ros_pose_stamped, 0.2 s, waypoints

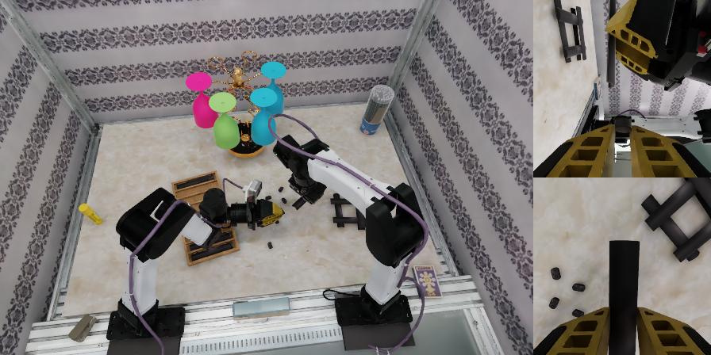R 315 -158 120, 17 -19 -97, -74 -68 0, 19. L 251 -63 131, -4 -100 -1, 2 -1 100, 10. Camera -127 -14 933, 53 -2 -85, -5 -100 0
right_pose: {position: {x: 0.3147, y: -0.1584, z: 0.1200}, orientation: {x: 0.908, y: -0.398, z: 0.118, w: 0.052}}
right_gripper: {position: 0.0190}
left_pose: {position: {x: 0.2511, y: -0.0631, z: 0.1306}, orientation: {x: 0.711, y: -0.009, z: -0.020, w: 0.703}}
left_gripper: {position: 0.0101}

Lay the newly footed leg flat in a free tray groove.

right_pose: {position: {x: 0.3075, y: -0.1578, z: 0.1325}, orientation: {x: 0.844, y: -0.514, z: 0.129, w: 0.085}}
right_gripper: {position: 0.0000}
left_pose: {position: {x: 0.2580, y: -0.0749, z: 0.1255}, orientation: {x: 0.711, y: -0.001, z: -0.015, w: 0.703}}
left_gripper: {position: 0.0032}
